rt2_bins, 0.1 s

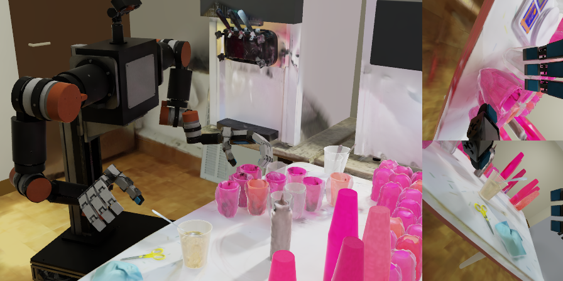R 278 -477 138, 78 0 -62, 1 100 2, 141, tips -102 -34 150, -163 -199 128, -134 -218 125, -105 -237 123. L 500 45 116, 21 -54 -82, 92 38 -1, 77, tips -102 53 142, -119 147 144, -91 162 142, -60 172 138. Camera 981 -1682 862, -32 88 -34, 94 34 0

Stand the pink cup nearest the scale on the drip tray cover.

0 128 128 128 128 128 128 3 128 128 128 128 128 128 128 128 128 128 128 128 129 125 125 128 128 128 115 128 128 128 127 129 128 128 128 128 128 128 128
